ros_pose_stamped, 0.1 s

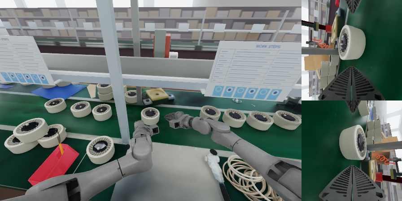R 570 -97 57, 74 49 -46, 44 16 88, 0. L 503 87 59, 88 10 -46, -45 -15 -88, 0. Base. Camera -116 24 649, 84 -1 -55, 0 -100 1
right_pose: {position: {x: 0.5696, y: -0.0973, z: 0.0566}, orientation: {x: 0.444, y: 0.730, z: 0.471, w: 0.218}}
right_gripper: {position: 0.0000}
left_pose: {position: {x: 0.5034, y: 0.0874, z: 0.0593}, orientation: {x: -0.667, y: 0.536, z: -0.364, w: 0.368}}
left_gripper: {position: 0.0000}
base: {forward: 0.0000, left: 0.0000, turn_left: 0.000}

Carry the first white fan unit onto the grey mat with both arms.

right_pose: {position: {x: 0.5952, y: -0.0885, z: 0.0445}, orientation: {x: 0.444, y: 0.731, z: 0.470, w: 0.218}}
left_pose: {position: {x: 0.5341, y: 0.1019, z: 0.0526}, orientation: {x: -0.670, y: 0.530, z: -0.365, w: 0.370}}
